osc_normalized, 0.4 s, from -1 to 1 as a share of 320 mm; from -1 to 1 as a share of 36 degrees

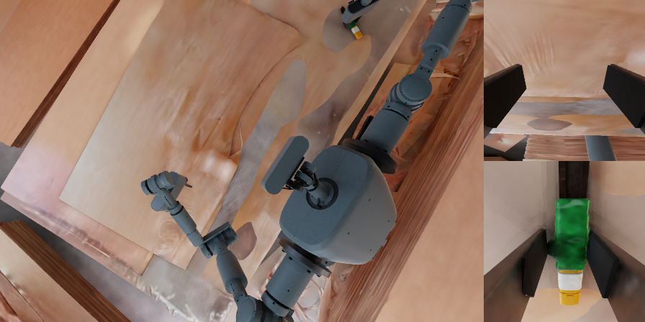R 251 -811 20, 0 0 -100, -45 -90 0, 40. L 444 278 107, -24 -1 -97, 7 -100 -1, 88. Camera 270 90 1455, 3 -5 -100, -83 -55 0

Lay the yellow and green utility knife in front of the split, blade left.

[-0.003, 0.016, 0.062, 0.002, 0.006, 0.009, 1.00, 0.000, 0.000, 0.000, 0.000, 0.000, 0.000, -0.99]
